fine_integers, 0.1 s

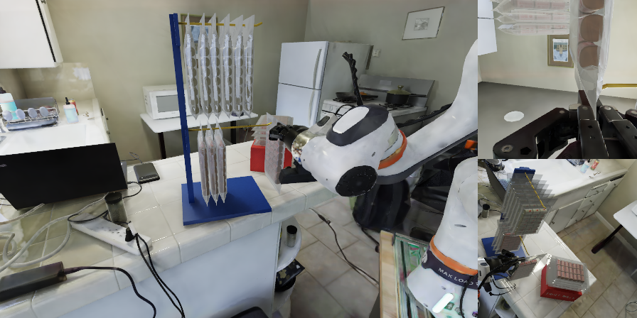R 496 7 261, 69 -72 -1, 72 69 2, 5. Camera 264 652 466, 46 -78 -42, -86 -51 0
49577,699,26133,6536,14742,-6119,481

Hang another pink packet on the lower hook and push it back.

49618,1195,26282,6232,14817,-6162,12
